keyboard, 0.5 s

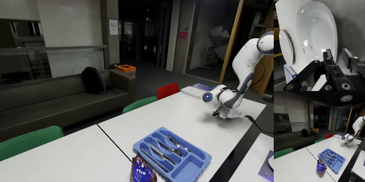R 704 589 1004, 66 59 46, -48 80 -35, 27. Camera 654, 1 38 92, 100 -3 0

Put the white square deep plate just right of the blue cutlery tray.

> d15 f15 w11 x1
